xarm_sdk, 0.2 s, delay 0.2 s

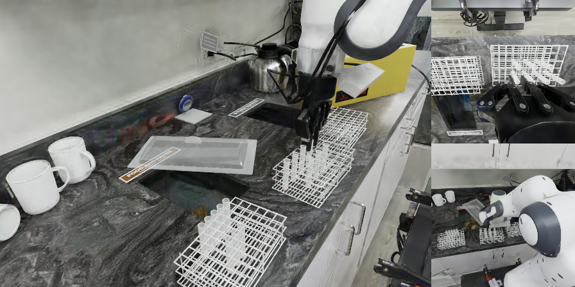R 404 133 71, 0 0 -100, -10 99 0, 27. Camera 105 671 414, 66 -57 -49, -68 -73 -7
arm.set_servo_cartesian([404.3, 132.7, 71.4, 179.8, 0.1, -174.0])
arm.set_gripper_position(257)

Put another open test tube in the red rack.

arm.set_servo_cartesian([403.2, 131.8, 71.8, 180.1, -0.2, -174.3])
arm.set_gripper_position(0)
